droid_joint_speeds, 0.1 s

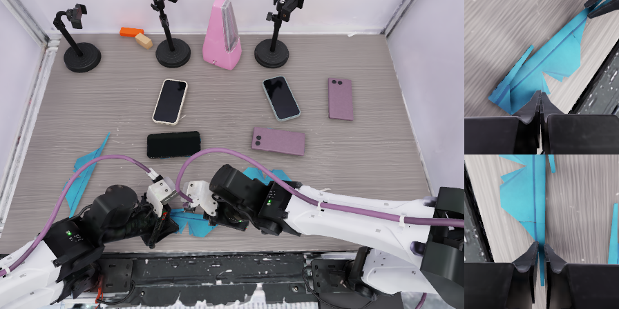R joints 61 90 43 -12 -12 -16, 129 -4 33, 4 54 -84, 99 -14 -5, 8. L joints -44 48 6 -3 18 -10, 110 119 23, 27 -69 -67, -71 -61 34, 0. Camera 15 -13 709, 38 -1 -92, 0 -100 1

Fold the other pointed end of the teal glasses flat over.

[0.00, 0.00, 0.00, -0.04, 0.00, 0.01, 0.59, -0.01, 0.01, 0.00, 0.01, -0.01, -0.01, 1.00]
